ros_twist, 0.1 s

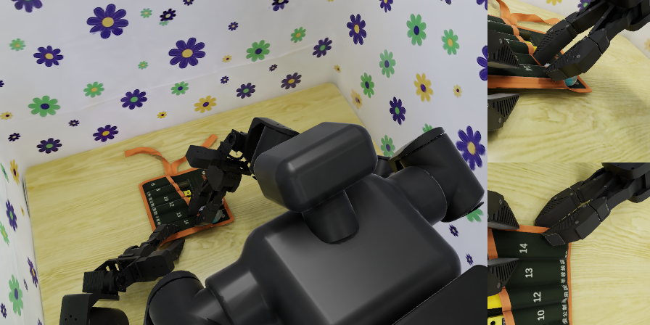R 373 63 39, -4 59 -81, 98 -14 -15, 36. L 357 131 27, 42 -74 -53, -71 10 -70, 31. Camera -203 281 1108, 50 -31 -81, -53 -85 0

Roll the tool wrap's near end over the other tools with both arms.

right_twist: {linear: {x: 0.004, y: -0.003, z: 0.005}, angular: {x: 0.01, y: 0.01, z: -0.04}}
right_gripper: {position: 0.056}
left_twist: {linear: {x: 0.006, y: -0.005, z: 0.009}, angular: {x: -0.04, y: -0.03, z: 0.01}}
left_gripper: {position: 0.026}
